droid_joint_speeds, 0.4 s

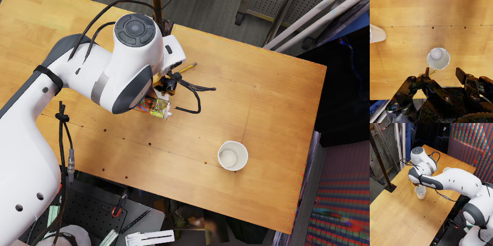R joints -4 -2 -5 -117 0 116 -14, 536 -83 225, 0 0 -100, -8 100 0, 58. Camera 321 -256 1063, 19 6 -98, 39 -92 2

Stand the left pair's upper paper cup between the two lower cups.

[0.00, 0.03, 0.00, -0.05, 0.00, 0.07, 0.00, 0.40]
